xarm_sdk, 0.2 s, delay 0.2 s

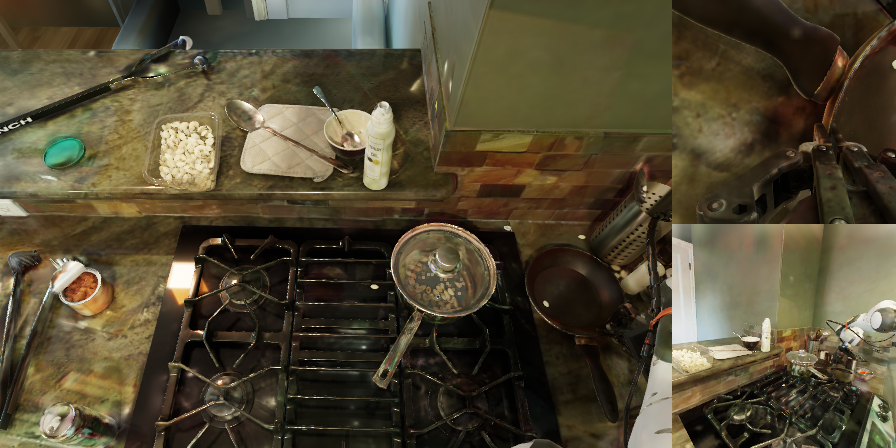R 550 -513 35, 39 25 -88, 75 46 47, 4. Camera 230 0 875, 54 4 -84, 6 -100 -1
arm.set_servo_cartesian([549.7, -512.9, 35.4, 152.2, -0.4, 121.7])
arm.set_gripper_position(41)

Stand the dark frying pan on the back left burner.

arm.set_servo_cartesian([551.7, -516.9, 45.8, 152.0, -0.3, 121.3])
arm.set_gripper_position(1)
